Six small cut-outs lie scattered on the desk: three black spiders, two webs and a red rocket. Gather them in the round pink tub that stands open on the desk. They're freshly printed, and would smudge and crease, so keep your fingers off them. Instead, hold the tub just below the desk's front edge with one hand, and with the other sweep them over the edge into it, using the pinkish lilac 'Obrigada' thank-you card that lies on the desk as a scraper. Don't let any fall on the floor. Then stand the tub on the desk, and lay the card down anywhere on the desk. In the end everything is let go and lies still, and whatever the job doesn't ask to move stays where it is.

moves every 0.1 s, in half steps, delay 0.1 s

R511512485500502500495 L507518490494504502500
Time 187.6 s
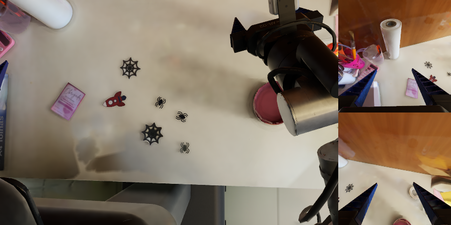C580 R525657317478560577597504524104e553627201 L370653299524556579596501471103e348628182

R522522469502506500495 L513536481486506505500
R529532456502508498486 L516552471480508507495
R533536450504508498489 L520554469480510507495
R531532454504508500494 L518552471482508507500
R533534454502508500488 L518552471482510507500
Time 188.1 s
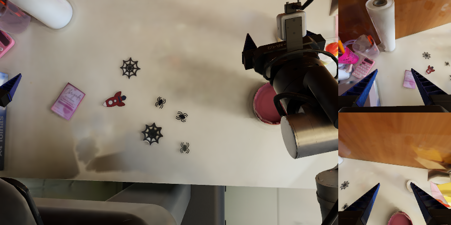C580 R532665307483559579598504518089e549627188 L374665292525569568593502464099e346627184

R533534452502508498489 L520556469480510507500
R533536450502510498494 L518554469479510509500
R535536450502508498488 L520554469479510509494
R537536448502508498488 L518556469479510509494
R537538448502510500494 L520554469482508507500
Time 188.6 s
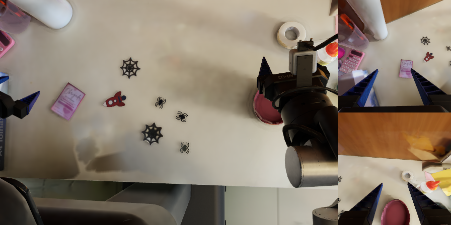C580 R540673295489556582599501512067e543624174 L379679284525582551589501455094e345628188

R535538450502510500488 L518554469481508509495
R535542448500510498489 L520556467479510509500
R533542448500508500494 L520554471481510509500
R531538452502508500489 L518550473483508509500
R528534458500508498489 L515544475483508509500
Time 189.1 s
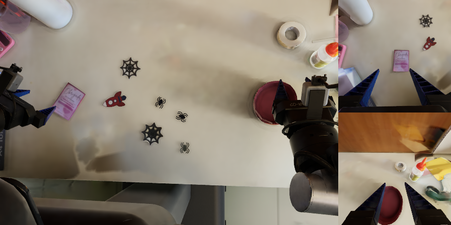C580 R549682283496554584600501504051e540618164 L383693276520592535586501448090e345630194

R520528465500506500494 L513536479488506507500
R516520473 L511528485492504506500
R513518475498504500500 L509522486492504504500
R511516481498504498495 L507518490494504504500
R509512484500502500495 L504516492494502504500
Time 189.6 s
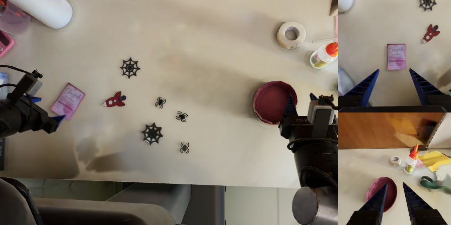C580 R553687277500554584600500500045e540614161 L386700272517595526583500445090e347633197

R509510486e514484501 L504514492
R507510488500502498500 L502510496498502502500
R507508490 L502510494
R506508492e516484503 L502510496496502502500
R507508490e520482505 L504510494
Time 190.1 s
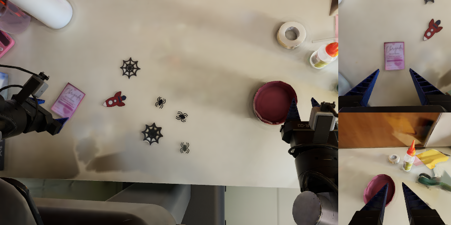C580 R555688274501553585600500499042e541612160 L386702270516596523582500443090e347634199

R503508488 L504508496498502502500
R502506492 L502506496
R500504496
hold
hold
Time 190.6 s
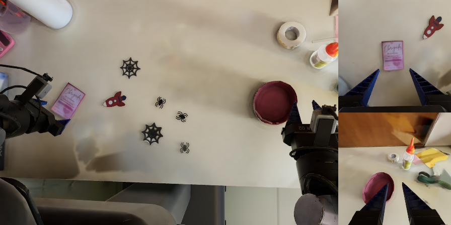C580 R555689273501553585600500499042e543611162 L387704270515597522582500442090e348635199

hold
R497518510 L496514502498498500500
R493532520 L492528502
R491536524e483546519 L492526500
R493534518e491534520 L496518498
R497528514 L498514498500498500500
R497522512 L498510498
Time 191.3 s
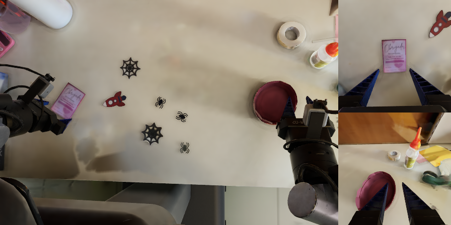C580 R554698277501553585600500499042e541618165 L386709270515597521583500444090e349635199

R500514508 L500506496
R500512506 L500506498
R500512506 L500506498
R500510506 L498506498
R500508504 L500504498
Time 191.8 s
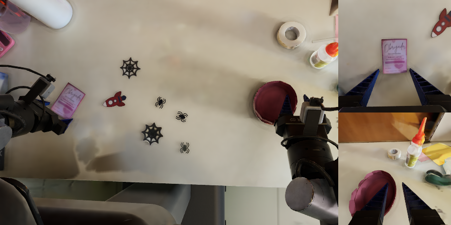C580 R554701278501553585600500499042e543619168 L386710270515597521583500444090e349635199

R500510504 L500504498
R500510504 L500506498
R500508506 L500506498
R500506504500502500460 L498506496
R500500500500500500460 L500500500
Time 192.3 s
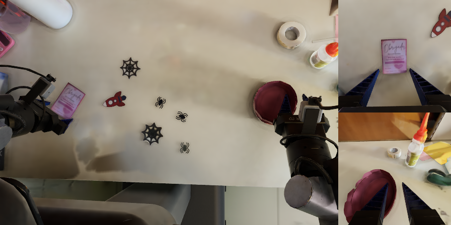C580 R553703279501553585600500498026e544619169 L386710270515596522583500444090e349636199

R500500500500500500474 L500500500
R498504498500500500489
R496504498498500500489
R496506498498498500489
R498504498e506496502
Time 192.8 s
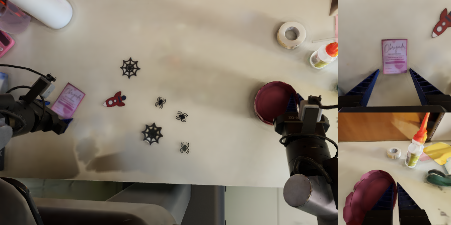C580 R554703279502553585600500498012e542621169 L386710270514597521583500444090e349636199

R498504496
R500504496
R498504496
R498504496
R500504498 L500502500
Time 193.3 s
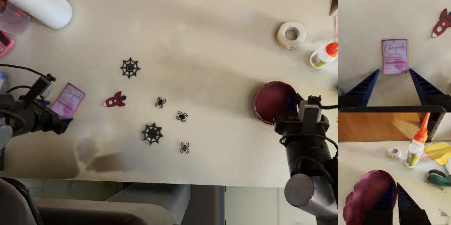C580 R553703279501553585600500499012e543620169 L386710270515597521583500444090e349636199

R498504498 L500506500
R498504498e492506498 L500506498
R498504498 L498504496
R500504498 L500500500
R498504498 L500500500
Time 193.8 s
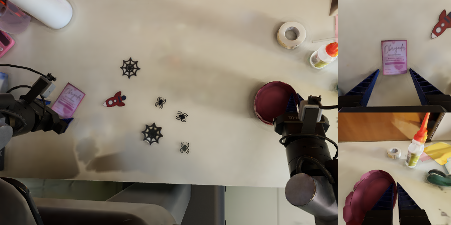C580 R554703279501553585600500498012e542621169 L386710271515597522583500444090e350636199

R498502498 L500490500
L500490500
R498502498 L500492504
R498502498 L498496504
R498502498 L498496502
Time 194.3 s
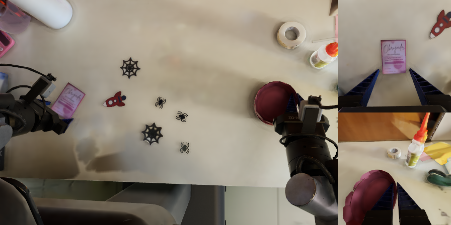C580 R554703279501553585600500499012e541620167 L386709270515597521583499444090e350636200

R497482486 L498498502
R495460476
R486460463e471476452 L498500502502500500460
R475470455 L498500502502500500460
R467482446 L498500500500500500460
R461488446 L500500500500500500460
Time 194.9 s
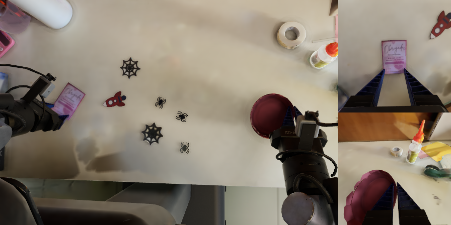C580 R549698267502554584600500498012e538614160 L386709271515597522583500444044e349636199

R459494446 L500500500500500500460
R455498443e511456485 L500500500500500500472
R470496466e489482483 L500500500500500500491
R476494467 L500492492500498500500
R468490458 L501482482500496500500
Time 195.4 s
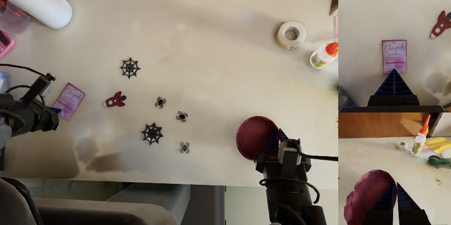C580 R540697255501553585600499499012e541603156 L386709270515597522583500444000e349635198

R457498442 L499478478500494500500
R474496468 L497486486
R476496469 L496496470500490500500
R470492456 L497500448500484500500
R461498442 L502502434500484498500
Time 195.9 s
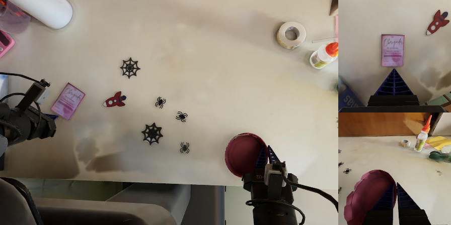C580 R531697242501553585600500499012e540598153 L385706262512597523587500451000e350633191

R478498465 L500502458500490498500
R478498467 L500502456498488500500
R470496456 L497500446500484500500
R461500440 L502502430498482498500
R478500465 L501502454498488500500
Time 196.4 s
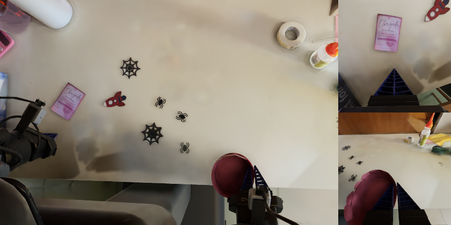C580 R523697230501553585600500500012e537595150 L385706249509596525593500463000e354628176

R480500465 L503500454500490498500
R472496456 L499500442502484498500
R463500440 L498502428498482500500
R480498465 L503502454498488500500
R480500465 L503502454498488498500
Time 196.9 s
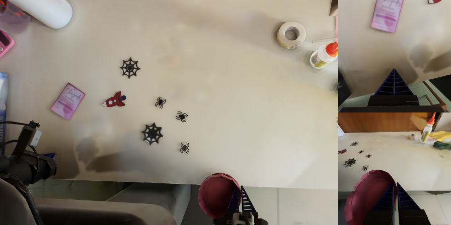C580 R515698218500554584600500499012e533594147 L384706236507596526597500474000e360619161

R470496456 L501500442500484498500
R463500440 L500502428498482500500
R480500465 L503502454498488500500
R485524475 L501502454498488498500
R485544475 L499502444500484498500
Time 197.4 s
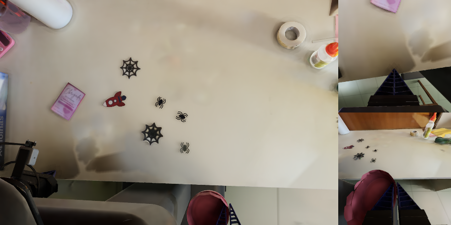C580 R508699208501554584600500499012e529595146 L384707225504596527599500485000e366610152

R485542477 L497504444498486500500
R496548492 L500512462498494500500
R504562502 L499518476
R506556508 L501518480498498500500
R505556512 L501510488498498500540
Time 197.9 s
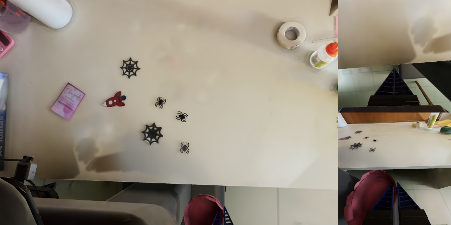C580 R506714203501554584600500499011e523608148 L383709216502596527600500492000e372602147

R505562518 L502504494498498500540
R505548518 L500502496498500500540
R504522532 L502502498506500498540
R504506542 L502502500512500499538
R507500548 L498504492508500500522
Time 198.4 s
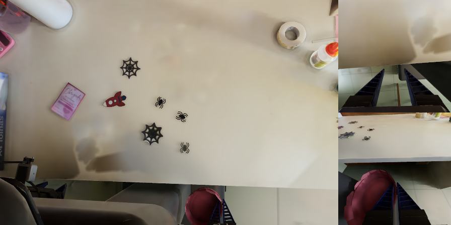C580 R505724208500555584600500500011e521617152 L384709216503595532600500492074e373600146

R508498540 L500504494510498499507
R508496535e496500498 L500504496512498499500
R508494531e494498498 L500506492510500499500
R509494525 L500504492508500498500
R507496520 L500504492506500500500
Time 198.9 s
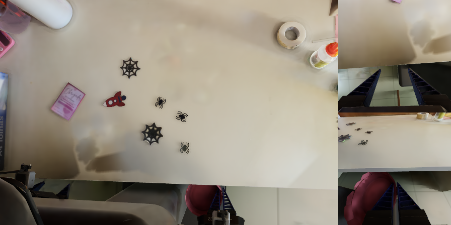C580 R505724214500554584600500500011e521618153 L384710216503591541600499493080e375596144

R505496516 L500504494
R507496514 L502504496516500499500
R507496512 L502504498528500498500
R507496510 L499510486528498498500
R507496510 L499508490530498498500
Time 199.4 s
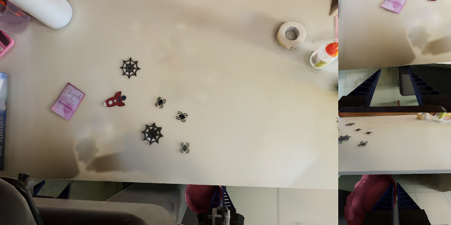C580 R505724215500554584600500499011e521618153 L384710217505581559600500493080e379595143

R507496510 L499508490530500498500
R504498506 L496508492530500498500
R502498504 L496510494528500498500
L498510494526500499500
L498508494520500499500
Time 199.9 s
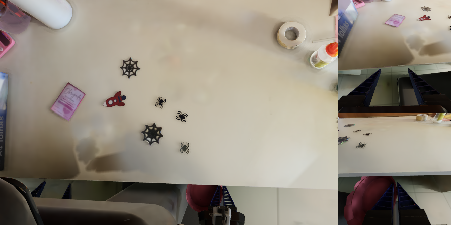C580 R506724216501553584600500499011e521618153 L384710217506561579600500492080e382600144

L498508494516498499500
L498506498508498498460
L498506498500500500460e492504504
L498502500500500500460
L502500500500500498460
